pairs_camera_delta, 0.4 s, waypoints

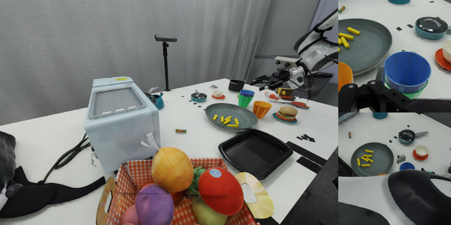R 512 -154 700, -90 36 25, 3 -53 85, 86. Camera 361, -2 -86 -51

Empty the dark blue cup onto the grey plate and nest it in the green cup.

position x=+16 y=-39 z=-33 rotation rx=-1.2 ry=-0.8 rz=-1.2 grip=+1
